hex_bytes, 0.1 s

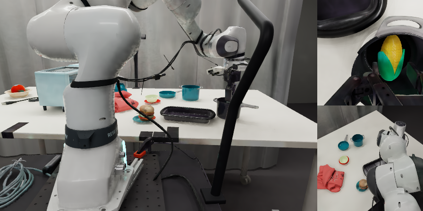R 335 276 963, 1 100 0, 47 -1 88, 47. Camera 338, 0 28 96, 100 0 0

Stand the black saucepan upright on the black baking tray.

80281378580080080073D
